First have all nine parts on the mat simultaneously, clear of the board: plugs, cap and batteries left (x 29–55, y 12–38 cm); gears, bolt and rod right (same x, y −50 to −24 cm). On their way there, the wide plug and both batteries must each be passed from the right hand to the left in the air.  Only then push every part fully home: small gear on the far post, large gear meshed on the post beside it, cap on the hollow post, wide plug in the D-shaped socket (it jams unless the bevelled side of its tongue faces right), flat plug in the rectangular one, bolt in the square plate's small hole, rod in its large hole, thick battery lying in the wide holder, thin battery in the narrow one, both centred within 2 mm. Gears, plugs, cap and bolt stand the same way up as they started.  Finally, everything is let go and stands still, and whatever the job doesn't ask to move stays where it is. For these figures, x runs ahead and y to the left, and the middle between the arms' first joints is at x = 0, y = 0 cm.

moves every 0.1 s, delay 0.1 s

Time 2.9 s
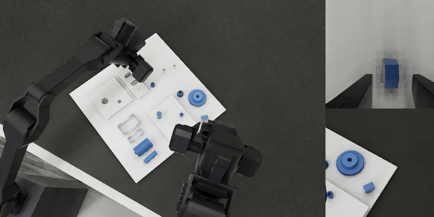C573 R529657285526567570594498467086 L476715360536587533567500426024

L502506503
L503507503
L502505502
L502503501
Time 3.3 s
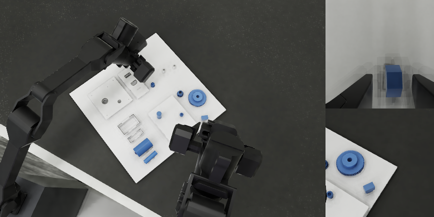C573 R529657285526567570594498467086 L477717361537587533567500426024

L502503502
L501502502500499500476
L500501500500499500476
L500500500500500500490
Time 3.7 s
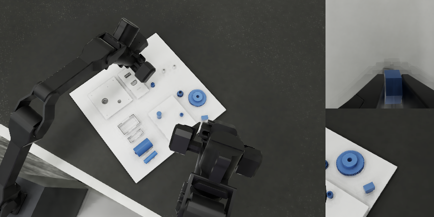C573 R529657285526567570594498467086 L477718361536587533568500427007

L500500500500500500494
L500499500500500500494
L500500500500500500494
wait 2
L500495500
L499489500
L500485500
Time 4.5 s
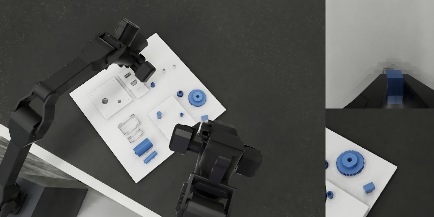C573 R529657285526567570594498467086 L477717361536587533568500426007

L500485500
L499492500
hold
hold
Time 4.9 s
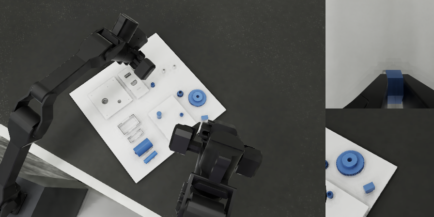C573 R529657285526567570594498467086 L477712361536587533568500426007

hold
hold
L494500502
L477501508499501501494
L453503514499502501494
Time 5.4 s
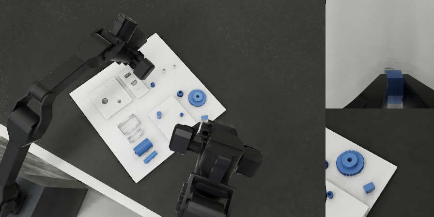C573 R529657285526567570594498467086 L474713362536587533568500426007

L434504516500503501494
L425506512500503501494
L424506505500503500494
L430506498501503500494
